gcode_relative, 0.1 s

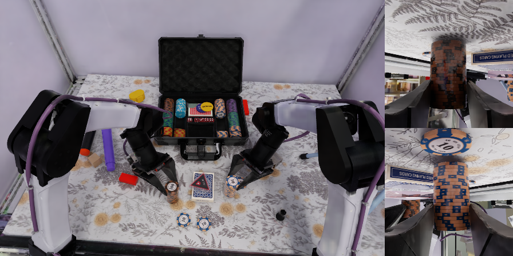R 250 -118 56, -36 41 -84, -76 -65 1, 39. L 222 77 51, -39 -39 -83, 76 -64 -5, 39. Camera -112 -12 712, 65 4 -76, 7 -100 0

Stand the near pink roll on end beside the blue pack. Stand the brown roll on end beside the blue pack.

T1 G91 G1 X0.0 Y0.0 Z0.0 A-0.2 B0.0 C0.1 S0.0
T2 G91 G1 X0.0 Y0.0 Z0.0 A0.0 B0.3 C0.1 S0.0
